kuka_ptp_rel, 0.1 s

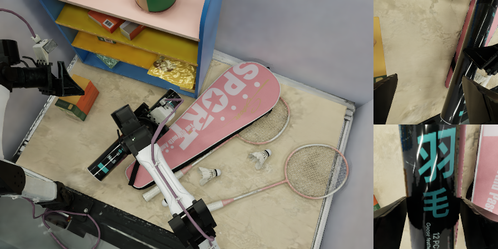R joints 57 133 126 -55 25 75, 336 138 120, 56 11 -82, -32 -88 -34, 66. L joints 28 93 91 -66 43 9, 338 367 239, 58 -46 -67, -1 -83 56, 85. Camera 135 -106 1047, 27 11 -95, 39 -92 0

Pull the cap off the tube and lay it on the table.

R: PTP_REL {A1 -0.10, A2 -3.18, A3 -4.05, A4 1.41, A5 -0.86, A6 -2.49}
R: GRIP(25.9)
L: GRIP(85.8)
